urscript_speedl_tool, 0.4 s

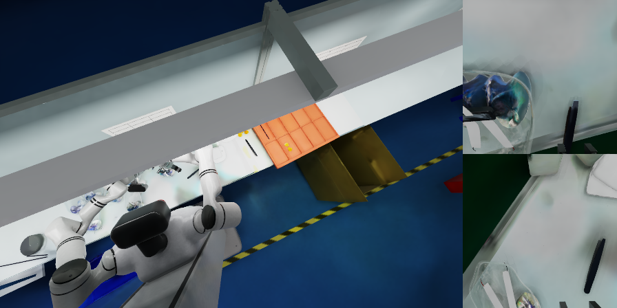R -319 882 146, 1 100 0, 85 -1 -53, 31. L -528 970 198, 0 85 52, -100 0 -1, 27. Camera 1020, 0 97 25, 100 0 0

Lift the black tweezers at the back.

speedl(in_tool([0.000, 0.000, 0.000, 0.00, 0.00, 0.00]), a=5) # right
rq_move(130) # right
speedl(in_tool([0.009, 0.001, 0.074, 0.00, 0.00, 0.00]), a=5) # left
rq_move(149) # left
